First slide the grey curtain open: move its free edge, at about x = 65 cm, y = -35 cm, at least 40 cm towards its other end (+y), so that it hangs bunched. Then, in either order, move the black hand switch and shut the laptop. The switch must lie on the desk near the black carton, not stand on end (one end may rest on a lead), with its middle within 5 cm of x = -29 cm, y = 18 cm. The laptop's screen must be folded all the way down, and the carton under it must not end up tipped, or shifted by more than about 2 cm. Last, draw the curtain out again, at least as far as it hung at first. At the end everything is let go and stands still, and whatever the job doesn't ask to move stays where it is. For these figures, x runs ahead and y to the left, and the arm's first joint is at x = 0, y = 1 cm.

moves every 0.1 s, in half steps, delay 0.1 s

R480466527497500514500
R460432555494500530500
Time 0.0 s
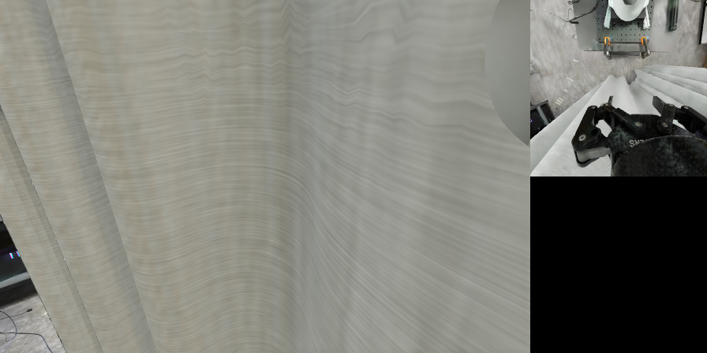C522 R433598418500600505547504412088e539512471

R442400581491500544500
R438382597487498552500
R440378603485496552500
R444384602483494553500
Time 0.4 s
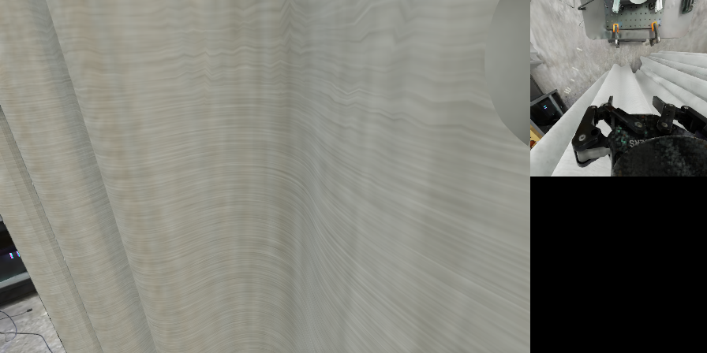C522 R423583429479598499544508410088e547516475

R443390600483492551500
R440394597483492551500
R435398596482492549500
R433398595482492549500
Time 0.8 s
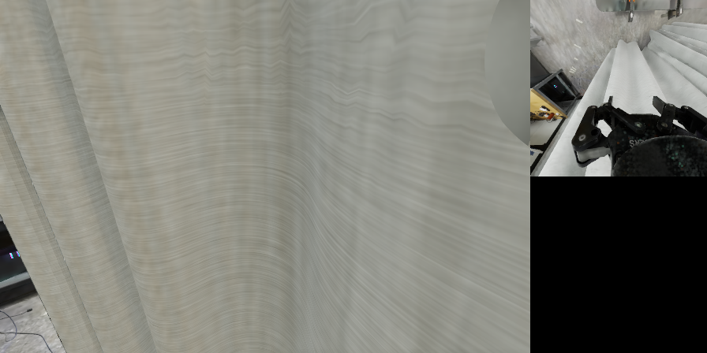C522 R413566443456589488543509410088e557523480

R430400594481492547500
R428398594480490545500
R424394590480490545500
R417390582478488544500
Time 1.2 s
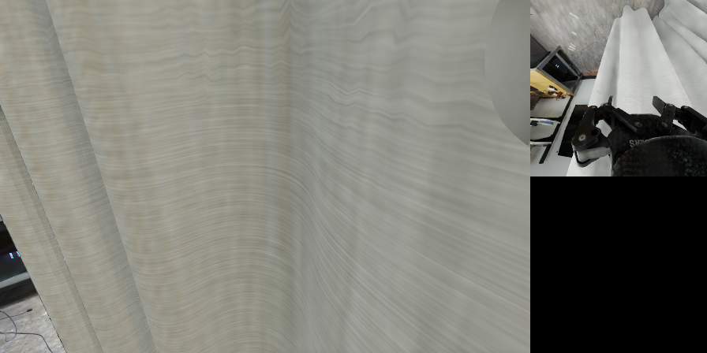C522 R402552458437574477542509410088e559527487

R410388567475486543500
R404386558473486542500
R395384549470484541500
R386384544472486540500
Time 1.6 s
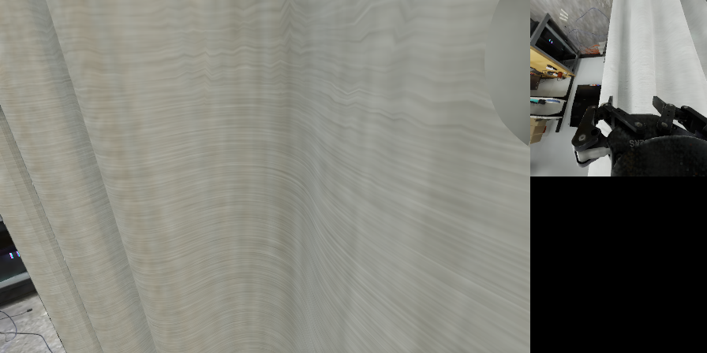C522 R389536469424554465545506411088e552529497

R377386537473486537500
R372386528475486537500
R366388519476488534500
R362388512476488532500
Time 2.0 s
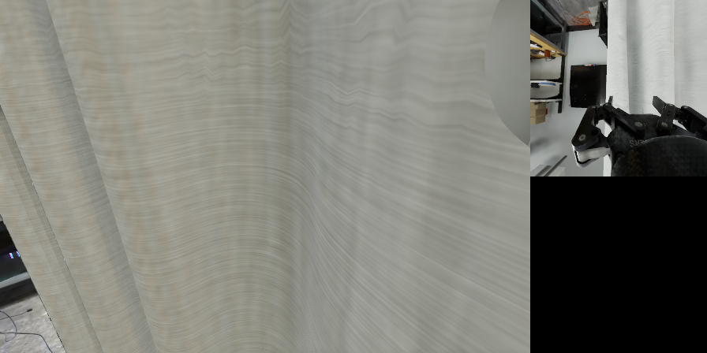C522 R373521474418533453550501413088e538531510

R398418507485492523500
R434448505493496515500
R467470508499498509500
R484482510
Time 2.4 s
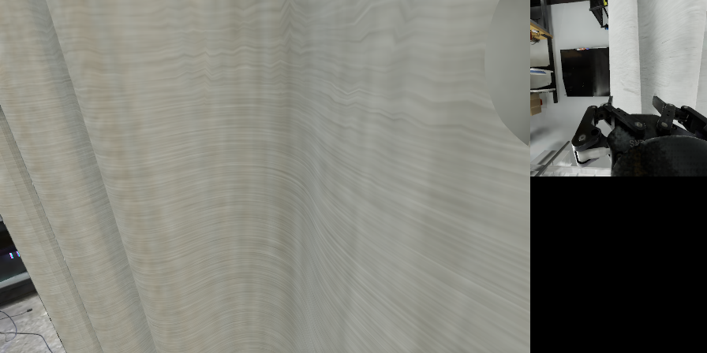C522 R361513474418522447554498416088e525533516

R491486510
R490490508
R491494505
R492496503
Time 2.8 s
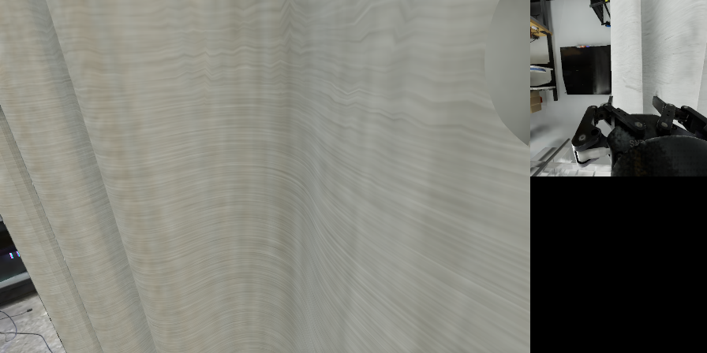C522 R361511475417521448553499415088e524532516

R494500500
R495500498
hold
hold
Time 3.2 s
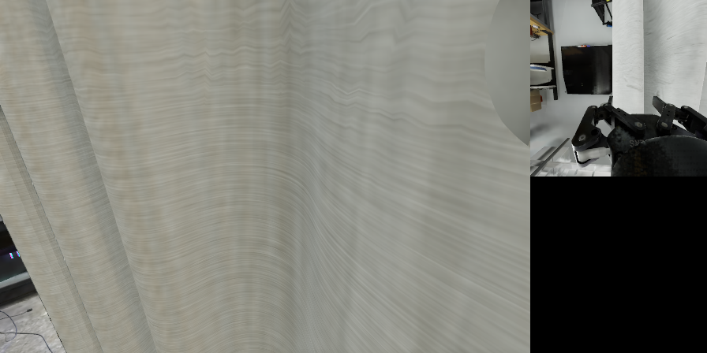C522 R360511475417521448553500415088e524532516

hold
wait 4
R481506483
R459510468
R442514457
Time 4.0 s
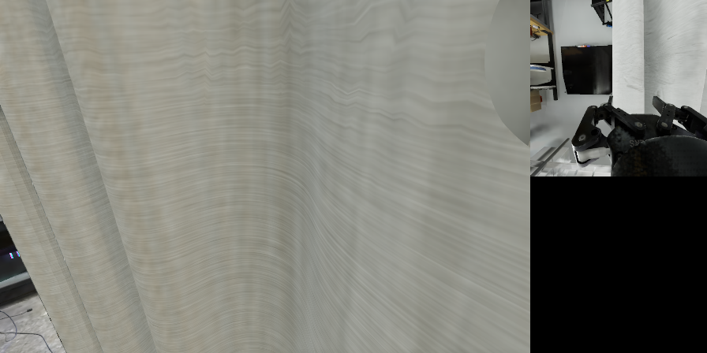C522 R359511474417521448554500416088e521531516

R434516454
R436514459
R441510468
R451508476
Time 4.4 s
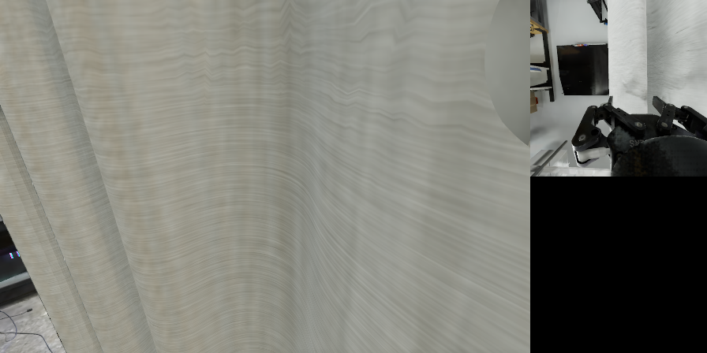C522 R350514466418521447554499416088e513530515

R455506482
R469502490
R482500498
R491500503502504499460
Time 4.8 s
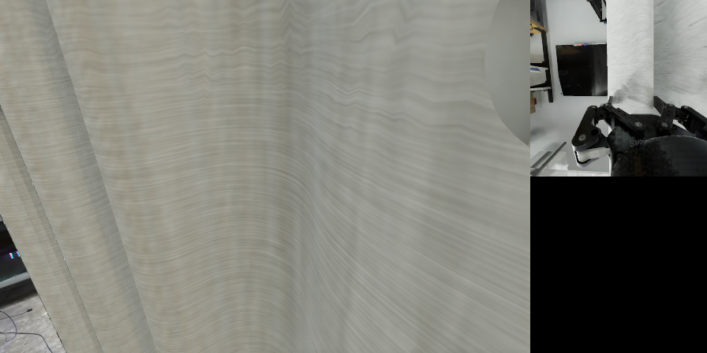C522 R345515463418521447554499416088e508528513

R496500506502502499460
R498502505502502499460
R499504498502502499460
R500504494502500499460
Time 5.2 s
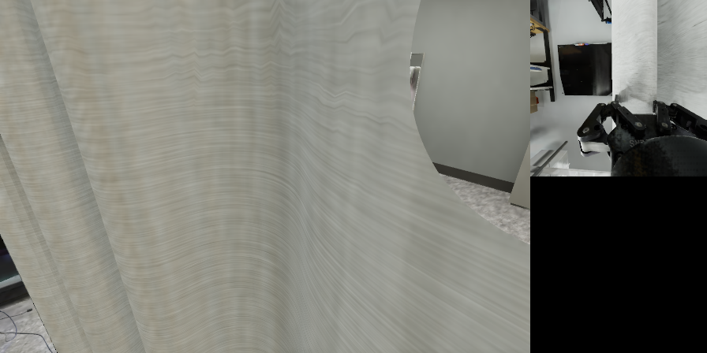C522 R344514465417521448553500415056e507528513

R502504493501500497460
R502504495499500498460
R502504495499500498465
R504502499500500500475
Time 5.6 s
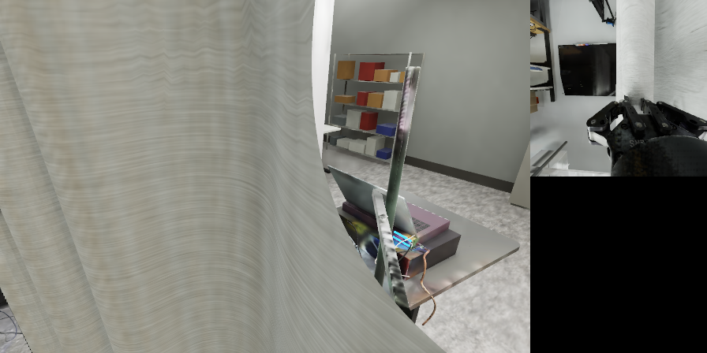C522 R344515463417521448553500415016e507527512

R501502504500500500484
R519500489498500501491
R534500466497500499493
R553500442497500499494
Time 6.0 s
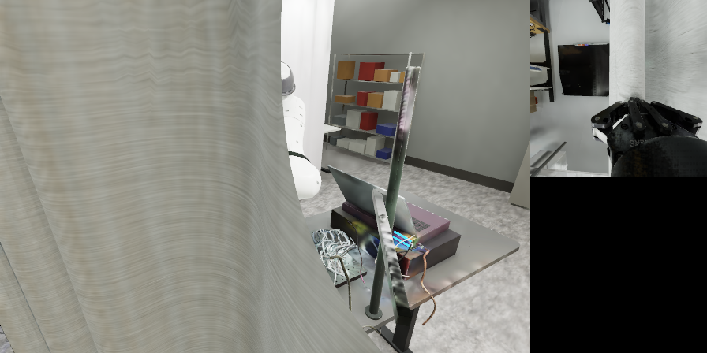C522 R345515462417522448553501415006e508527511

R565500423497500499495
R563500422
R562500420
R562500420
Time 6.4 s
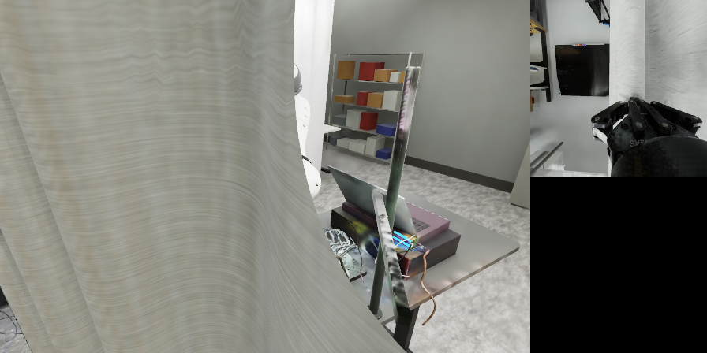C522 R353515452418522448554501416006e514525509

R565500416
R554500433
R556500433
R557500430
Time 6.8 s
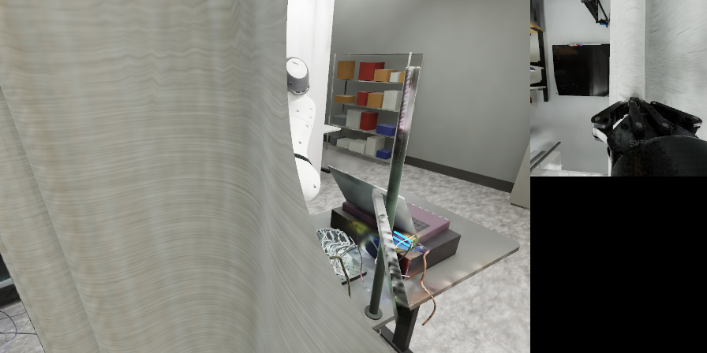C522 R360515442417522448554501416006e519522506

R565500421
R555500435
R556500433
R559500429
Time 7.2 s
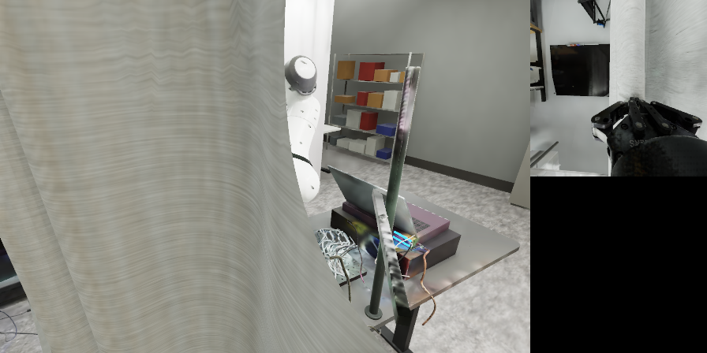C522 R367515432417522448553501415006e524520502

R565498423
R555498435
R556498433
R560498431
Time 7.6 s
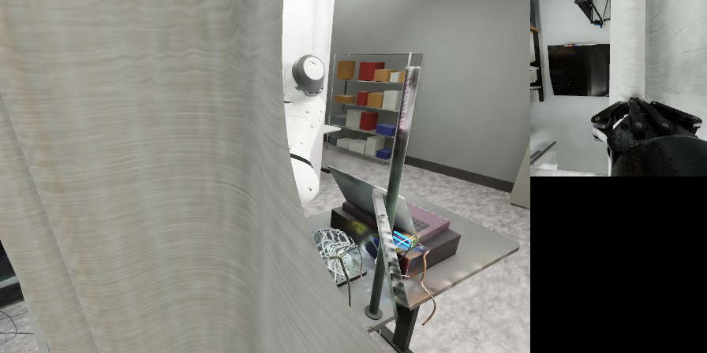C522 R374515423417522448553501415006e529518497

R567498422
R557498434
R559498434
R560498431
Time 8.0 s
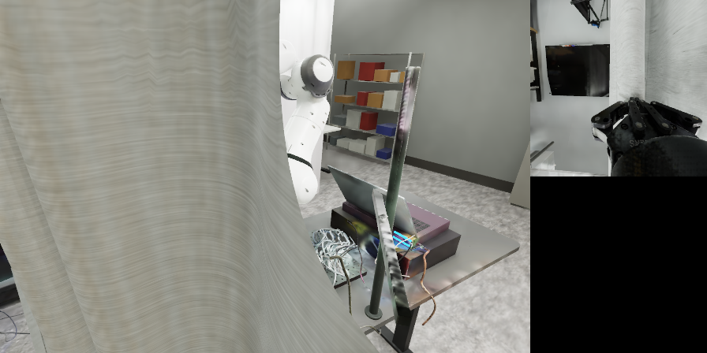C522 R382515413417522448553501415006e534517492

R567498422
R557498434
R559498434
R560498431
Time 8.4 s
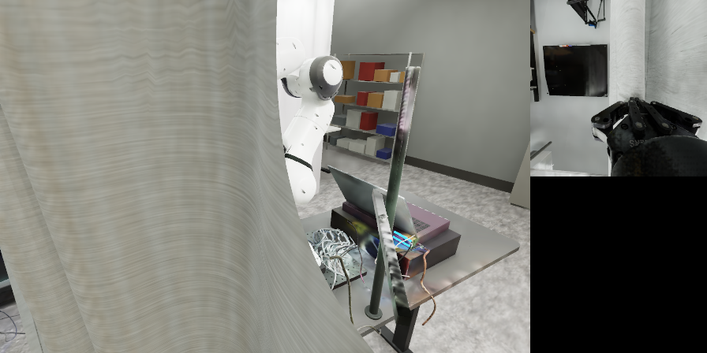C522 R389515404417522448553501415006e538516487

R568498424
R559498436
R561498435
R564498432
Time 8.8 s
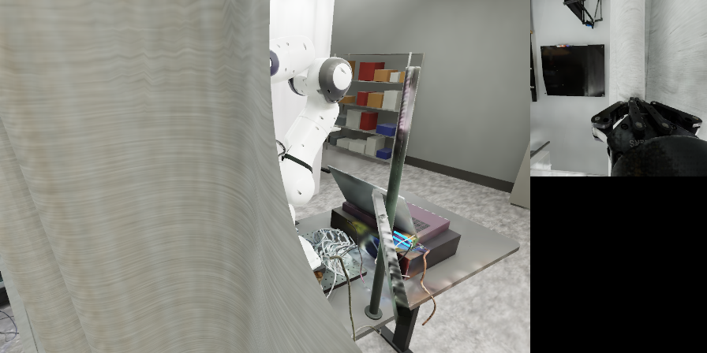C522 R396515394417522448553501415006e543516481

R569498428
R565498438
R561498446
R556498454
